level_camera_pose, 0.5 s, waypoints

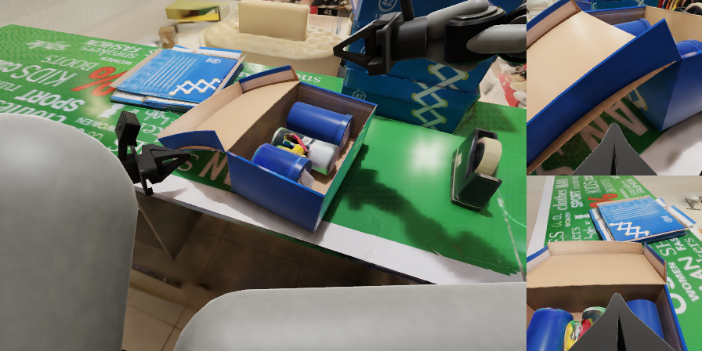R 137 192 477, -79 34 51, 54 1 84, 0. L -160 363 382, 85 17 50, 51 2 -86, 0. Base. Camera 446, 0 74 67, 100 0 0
R534548369421534551554501584000 L460591346585517550551502414000 B500500500

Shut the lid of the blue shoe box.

R534548369421534550553500585000 L465599351586518547548500412000
